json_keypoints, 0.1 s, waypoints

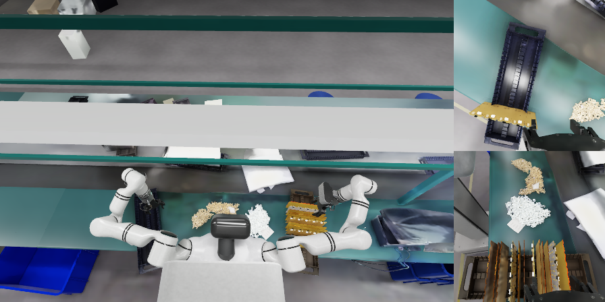R 259 -446 232, 4 32 -95, 99 -11 1, 64. L 219 376 239, -6 -4 -100, 52 -86 0, 64. Camera -167 -16 1355, 56 3 -82, 4 -100 -1
{"right": {"points": [253.3, -484.6, 346.0, 216.7, -441.8, 231.9, 300.4, -451.1, 232.7]}, "left": {"points": [226.5, 380.8, 359.1, 240.8, 339.9, 239.5, 197.4, 412.1, 239.3]}}

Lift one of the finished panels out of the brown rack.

{"right": {"points": [251.0, -486.5, 346.2, 212.4, -444.9, 232.4, 296.2, -453.5, 232.0]}, "left": {"points": [227.2, 377.3, 361.5, 242.5, 335.9, 242.2, 192.9, 403.9, 242.0]}}
